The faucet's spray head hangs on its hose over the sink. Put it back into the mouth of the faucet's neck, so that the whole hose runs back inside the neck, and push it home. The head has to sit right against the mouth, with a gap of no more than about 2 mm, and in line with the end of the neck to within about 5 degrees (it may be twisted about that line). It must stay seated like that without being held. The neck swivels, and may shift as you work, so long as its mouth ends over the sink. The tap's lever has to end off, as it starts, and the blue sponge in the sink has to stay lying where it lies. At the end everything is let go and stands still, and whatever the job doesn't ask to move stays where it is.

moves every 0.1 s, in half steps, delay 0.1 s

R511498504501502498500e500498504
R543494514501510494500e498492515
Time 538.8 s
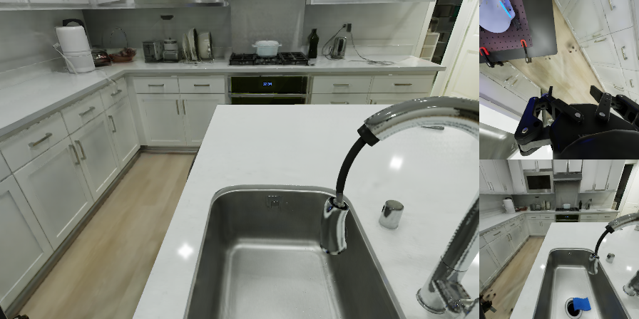C530 R354565365482597517429475566088e338488238

R592486530502520485500e496486530
R653474545506532475500e497476552
R709460556506544466500e501466573
R759448555508554460500e508458591
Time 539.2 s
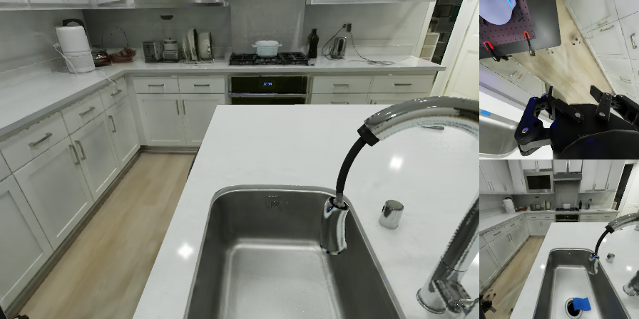C530 R367564368492598520433480572088e337487241

R697460542505540473500e513466575
R721454533505544468500e522464583
R757442519507550462500e531464591
R707450513505540468500e527472572
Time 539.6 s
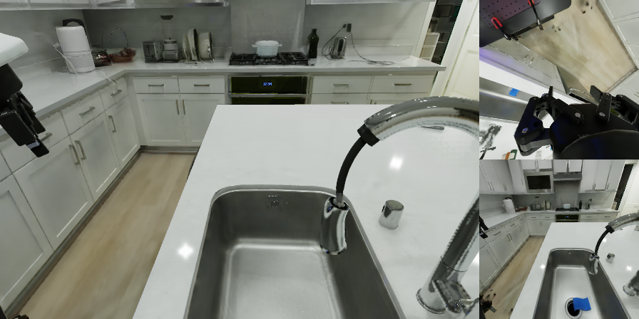C530 R400558373514596523448488584088e337483251

R739444495505544465500e536472580
R770436474506548459500e549472585
R714446477506538466500e541478567
R737444456506538464500e554480570
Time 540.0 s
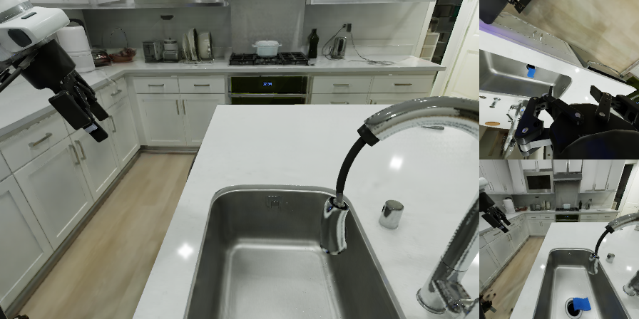C530 R436549370538590520466494594088e341479261

R749440435505540461500e564482569
R694450446502530469500e551486554
R702450428502530469500e560488552
R699450417502528466500e564492548
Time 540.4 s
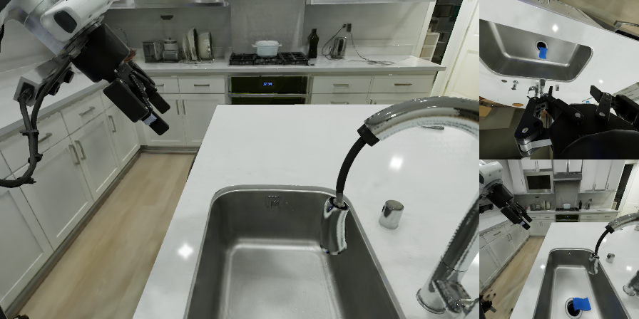C530 R469542360556582512482497598088e348477269

R705446400501530463500e568494546
R688456396501526468500e568496539
R650466413499520474500e560498532
R603476445500512481500e548500522
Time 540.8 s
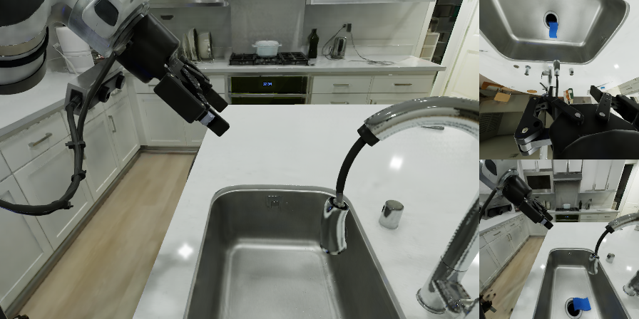C530 R496536344570571503496500600088e355476275

R561482476500506488500e529500513
R531484495501504494500
R517484503
R512486503
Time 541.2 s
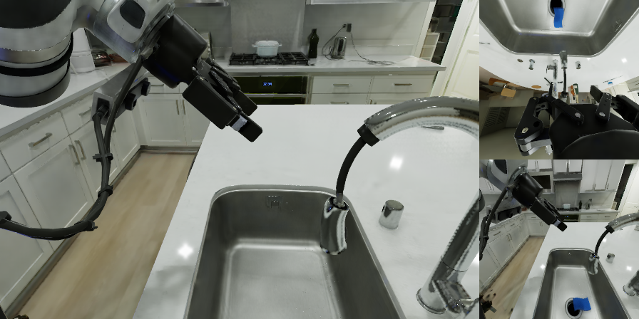C530 R505535339573568500500501600088e360476277

R511488502
R511490502
R509492501
R506494501
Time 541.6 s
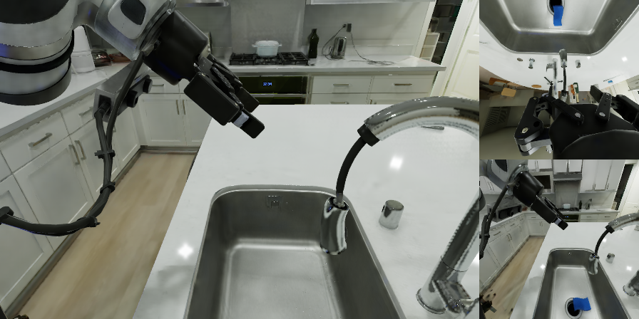C530 R505534339574567500500500600088e360476277

R504498500
hold
hold
hold
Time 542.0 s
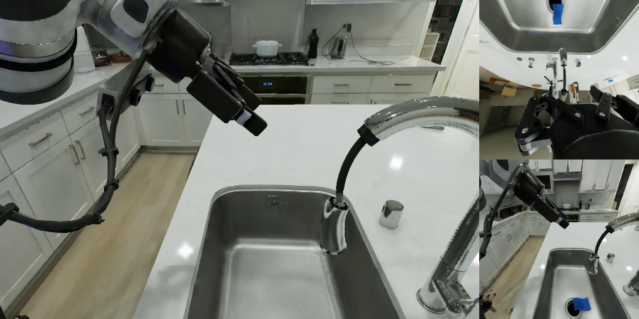C530 R506534339574567500500500600088e361476278

hold
R510506499e508500502
R537526501501502498500e536502514
R576560506e577508530
R617600512502504497500e623520548
R646644513e663536563
R657680515e685554569
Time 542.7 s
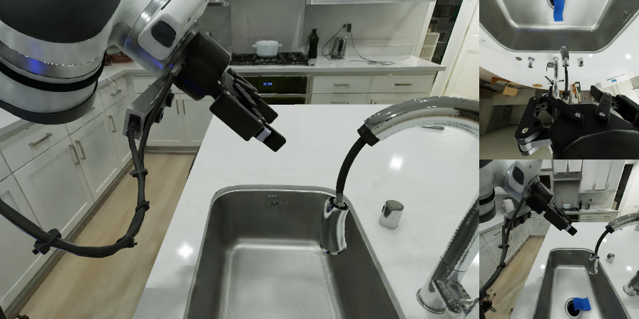C530 R515541339575566498503501600088e370477281

R651702516e689572570
R632702514502496501500e674584563
R605678512502494501500e644582552
R573626511e601566538
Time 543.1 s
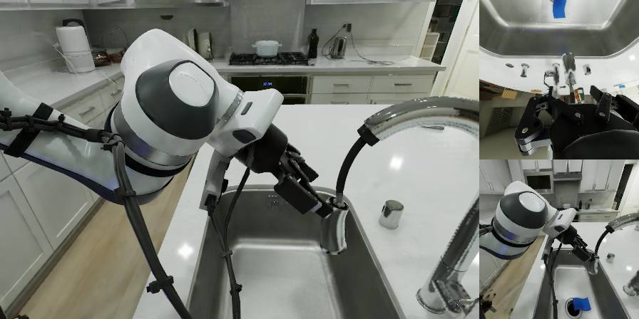C530 R533572338574567497503501600088e393485289

R547564512e557542522
R527516514
R514488511
R507482509
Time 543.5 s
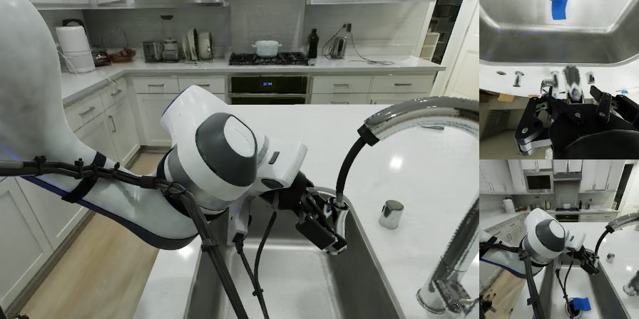C530 R540585339574567498502501600088e405492293

R501486505
R499490506
R498494503
R496494502
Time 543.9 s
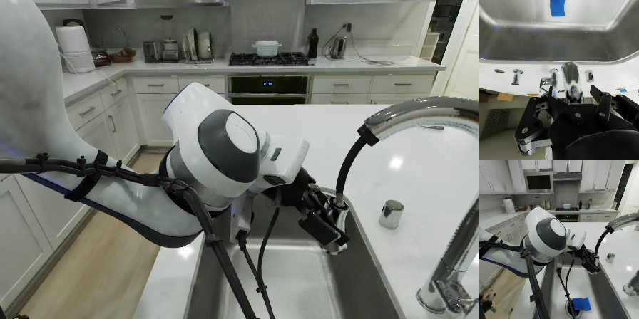C530 R541584340575567499501500600088e405493293

R497496501
R497496501
R497496501
R496498500
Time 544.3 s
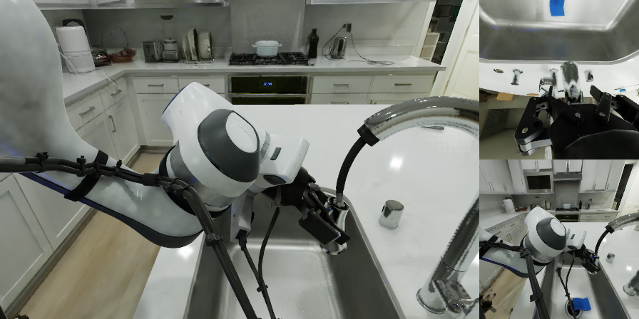C530 R541584340575566500501500600088e405492294

R497498498
R497498498
R498498496
R497500498
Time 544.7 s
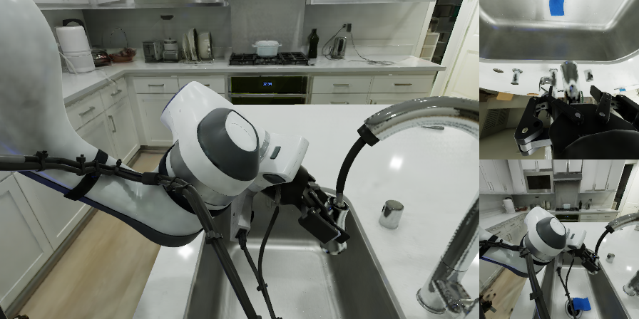C530 R541583340575566500501500600088e405492294

R497502498
R497502498
R497502498
R497502498499500502460
R497502498499500502460
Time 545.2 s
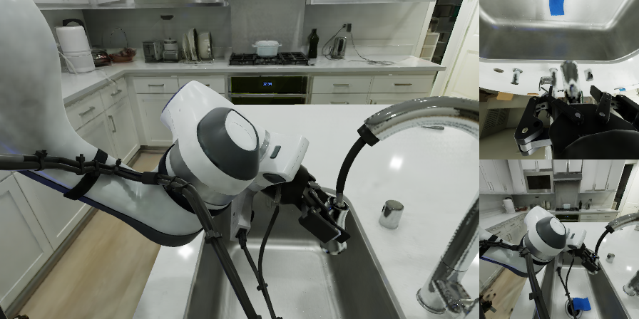C530 R541583340575566500501500600087e405492294

R497502498499500502460
R497502498499500502460
R498500499499500502460
R498500499499500502460
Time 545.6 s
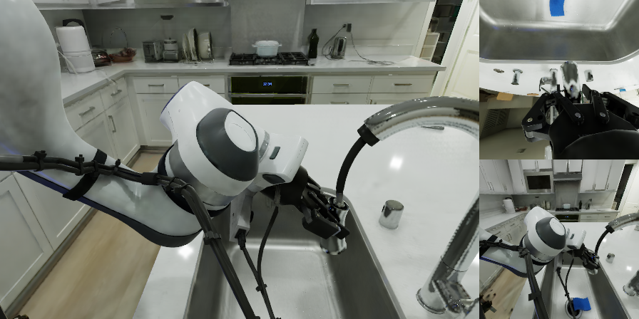C530 R541583340575566499501500600052e405492294

R500500500499500502460
R500500500499500502463
R500500500499500502463
R500500500499500502463
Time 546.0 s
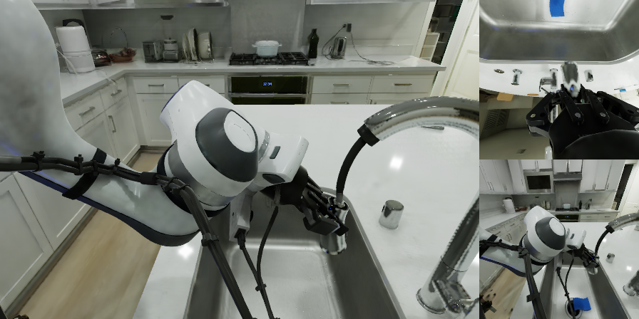C530 R541583340574567499501500600038e404492294

hold
hold
hold
hold
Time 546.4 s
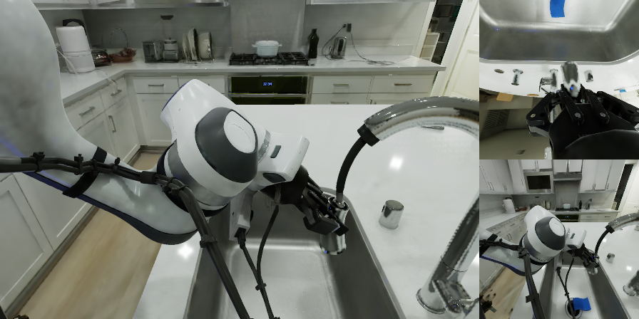C530 R541583340574567499501500600038e404492293

R485472502505502510490
R468442506510502522490
R463412508512502531490
R464386506513500533490
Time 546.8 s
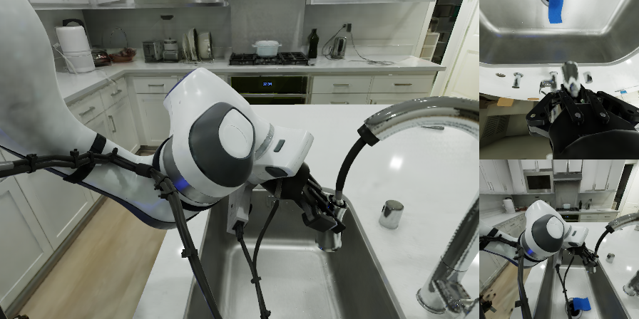C530 R539581341568573500503497600038e403491292

R478374501513498533490
R492372498514498532490
R519376492514500532490
R538382490515502533490
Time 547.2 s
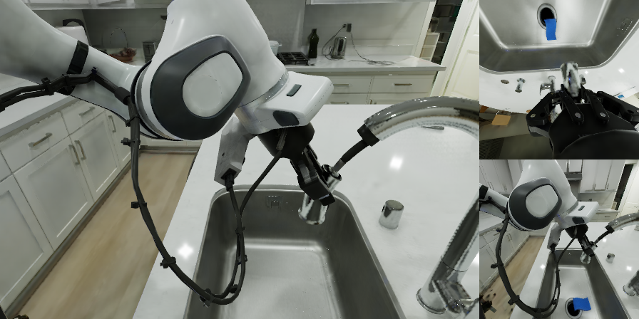C530 R533566342552585506504491600038e397486287

R553404490511502521490
R565424490508502510490
R567446494506504501490
R562458493
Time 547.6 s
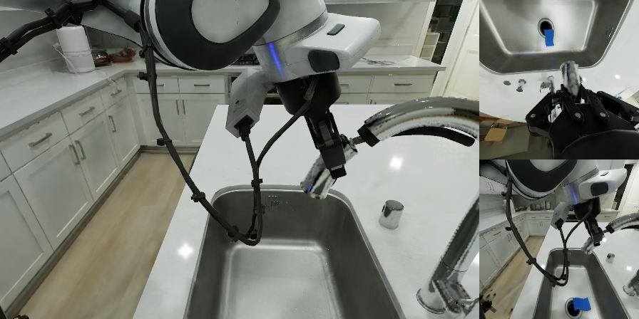C530 R535553340542590510504488599038e398487287

R555458494
R548456494
R540462496
R537468497
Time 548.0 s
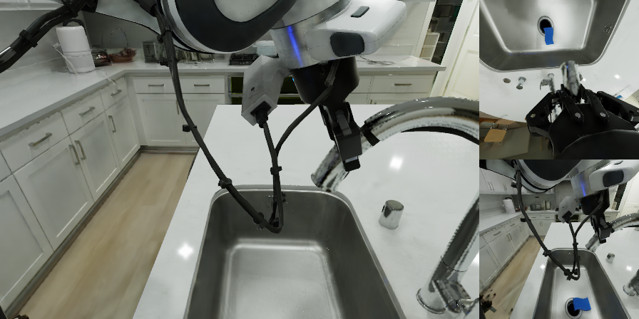C530 R538550340540591510505487599038e401489287

R537468497503504495490
R537468497504504493490
R537468497504504493490
R536470498504504493490
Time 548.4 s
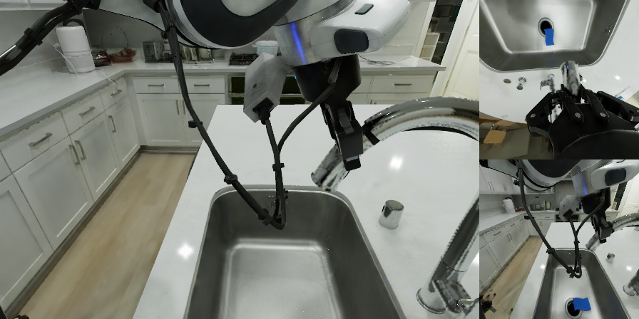C530 R539550340539591510505487599038e402489287

R534472497502504492490
R532472498502504492490
R532474498502502492490
R529474499502502492490
